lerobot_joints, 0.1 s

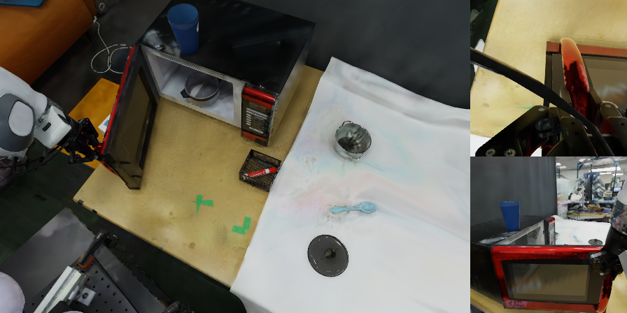R joints 104 24 -54 -144 4 155 98, 353 295 211, 21 -23 -95, 76 65 1, 23. Camera 297 -242 955, 35 29 -89, 64 -77 0
{"j1.pos": 104.3, "j2.pos": 23.8, "j3.pos": -53.9, "j4.pos": -143.8, "j5.pos": 3.6, "j6.pos": 155.2, "j7.pos": 97.5, "grip.pos": 26}

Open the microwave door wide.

{"j1.pos": 105.0, "j2.pos": 25.6, "j3.pos": -50.3, "j4.pos": -138.6, "j5.pos": 7.1, "j6.pos": 149.6, "j7.pos": 102.4, "grip.pos": 0}
